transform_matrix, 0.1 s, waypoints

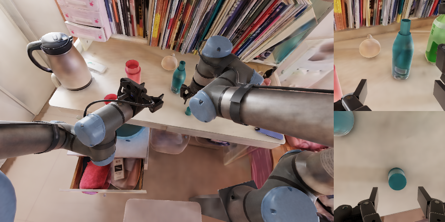R 440 -295 81, 0 0 -100, -58 -82 -1, 55. L 487 -125 162, 63 -68 -37, -73 -68 1, 88. Camera 114 -38 655, 47 -20 -86, -24 -97 10
right matrix: 0.818 -0.575 0.005 0.440 -0.575 -0.818 0.003 -0.295 0.002 -0.005 -1.000 0.081; gripper: 0.055
left matrix: 0.259 -0.733 0.629 0.487 -0.265 -0.680 -0.684 -0.125 0.929 0.010 -0.370 0.162; gripper: 0.088

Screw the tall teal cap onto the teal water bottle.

right matrix: 0.807 -0.590 0.002 0.440 -0.590 -0.807 0.003 -0.297 0.000 -0.003 -1.000 0.038
left matrix: 0.260 -0.732 0.629 0.487 -0.266 -0.681 -0.683 -0.124 0.928 0.010 -0.371 0.162
